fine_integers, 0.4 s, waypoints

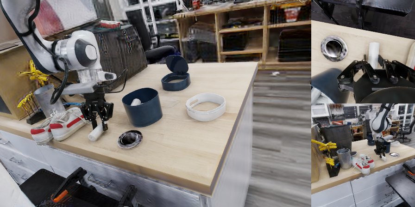R 398 167 27, -32 -10 -94, -18 98 -4, 43. Camera -24 -415 431, 72 52 -47, 48 -85 -21
39762,16670,2673,2499,-27994,970,4262

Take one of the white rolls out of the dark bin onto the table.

41028,18277,2118,2140,-24120,836,4331
